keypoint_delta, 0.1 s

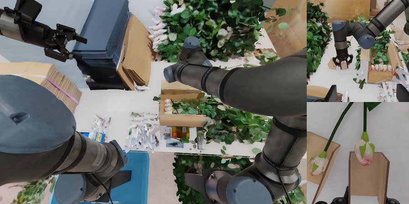R 132 742 532, -14 99 -4, 28 0 -96, 44. L -268 343 404, 87 50 3, 5 -1 -100, 88. Camera 761, -2 89 46, 100 3 0

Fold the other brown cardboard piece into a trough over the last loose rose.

R513499503503500491500501511 L500500500500500500500500500
